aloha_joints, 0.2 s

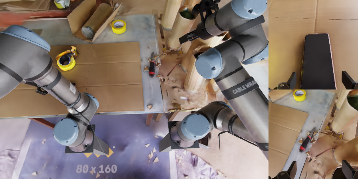R joints -63 -50 -116 -73 87 4, 360 -287 404, 47 18 -86, 36 -93 0, 87. L joints -26 -101 -121 -79 73 154, 333 502 51, 5 -58 -82, -100 -9 0, 88. Camera -159 -20 928, 45 -1 -89, -4 -100 -1
[-0.454, -1.765, -2.120, -1.373, 1.269, 2.681, 1.00, -1.106, -0.875, -2.032, -1.283, 1.525, 0.076, 1.00]

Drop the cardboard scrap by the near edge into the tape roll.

[-0.454, -1.765, -2.120, -1.373, 1.269, 2.681, 1.00, -1.120, -0.854, -2.025, -1.319, 1.521, 0.081, 1.00]
